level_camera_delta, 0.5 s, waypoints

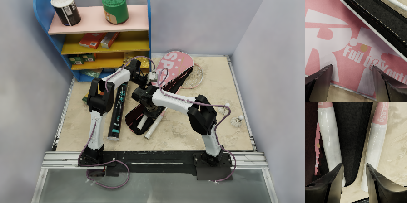R -9 887 397, 13 97 23, 88 -1 -47, 33. L -12 907 591, 78 62 -3, -2 -3 -100, 60. Camera 954, 0 87 49, 100 0 0

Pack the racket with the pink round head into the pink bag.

R573480514511493506501 L496510495498500504501
